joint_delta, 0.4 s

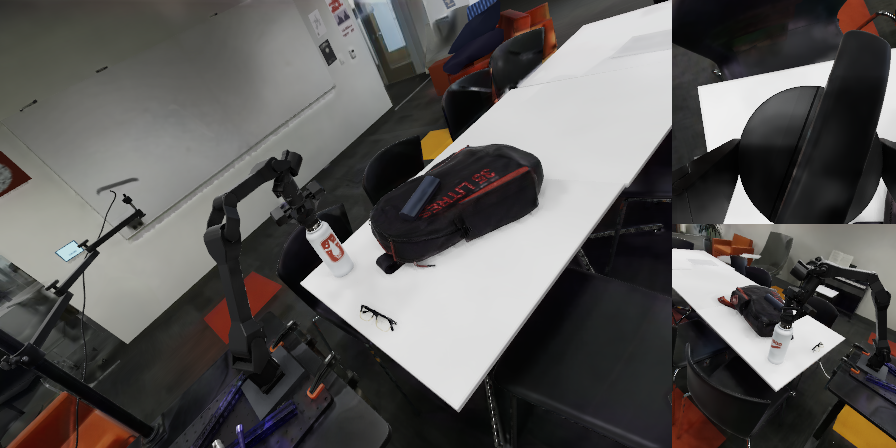R joints 25 122 115 -64 -20 -46, 414 259 270, 14 44 -89, 96 -27 1, 67. Camera 69 -692 690, 36 82 -45, 67 -56 -48

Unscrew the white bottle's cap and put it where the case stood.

R392443398612497513497
